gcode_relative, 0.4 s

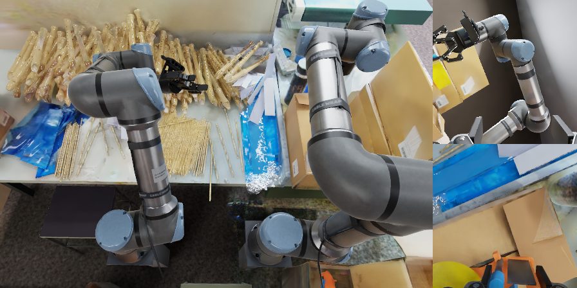R 474 -446 313, -3 1 -100, 91 -42 -3, 49. L 472 8 353, -36 -82 44, -22 53 82, 75. Camera -154 -41 1016, 50 -1 -87, 1 -100 2

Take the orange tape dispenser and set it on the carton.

T1 G91 G1 X0.4 Y0.3 Z-1.2 A0.0 B0.2 C-0.1 S10.2
T2 G91 G1 X0.0 Y0.0 Z0.0 A0.0 B0.0 C0.0 S75.3
